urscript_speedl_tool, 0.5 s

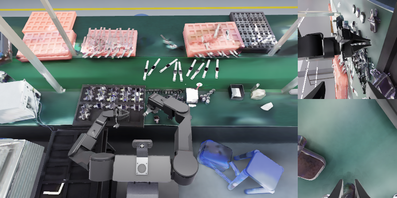R 12 1318 580, 2 100 0, -72 2 70, 13. L -188 1211 513, 97 19 16, -18 98 -3, 45. Camera 1352, -2 88 47, 100 2 0

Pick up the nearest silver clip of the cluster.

speedl(in_tool([0.001, 0.002, -0.021, 0.00, -0.03, 1.64]), a=5) # right
rq_move(255) # right
speedl(in_tool([0.000, 0.000, 0.000, 0.00, 0.00, 0.00]), a=5) # left
rq_move(137) # left
